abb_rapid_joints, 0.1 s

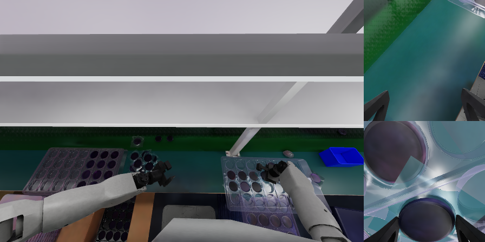R joints 6 -30 -1 62 51 -6 60, 369 -530 36, 1 1 -100, 92 -40 0, 64. L joints 20 61 -80 -105 40 7 -4, 350 143 194, 41 -59 -70, -82 -58 0, 84. Torso joints -30. Base. Camera 164 59 1012, 56 2 -83, 2 -100 -1
T_ROB_R: MoveAbsJ [5.8,-29.6,-0.8,61.7,51.4,-6.1,59.8], vmax, fine, tool0;
T_ROB_R: g_MoveTo 64.1;
T_ROB_L: MoveAbsJ [20.0,60.8,-79.7,-105.1,40.5,7.2,-4.1], vmax, fine, tool0;
T_ROB_L: g_MoveTo 83.6;
Set_torso [-30.0];
Set_base [0.0,0.0,0.0];

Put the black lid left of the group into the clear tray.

T_ROB_R: MoveAbsJ [5.8,-29.7,-0.7,61.8,51.6,-6.4,59.6], vmax, fine, tool0;
T_ROB_R: g_MoveTo 75.1;
T_ROB_L: g_MoveTo 84.3;
